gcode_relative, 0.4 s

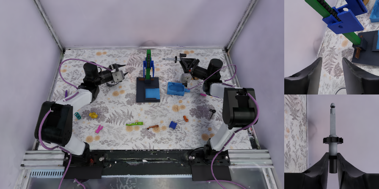R 461 -192 207, 53 84 -7, 20 -4 98, 16. L 398 105 221, 47 -88 -9, -69 -30 -66, 36. Camera -192 20 958, 51 0 -86, -1 -100 0

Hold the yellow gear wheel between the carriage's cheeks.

T1 G91 G1 X-23.7 Y24.2 Z-13.7 A-1.5 B-5.0 C0.4 S0.3
T2 G91 G1 X3.0 Y15.4 Z-23.5 A2.0 B11.9 C6.4 S36.2
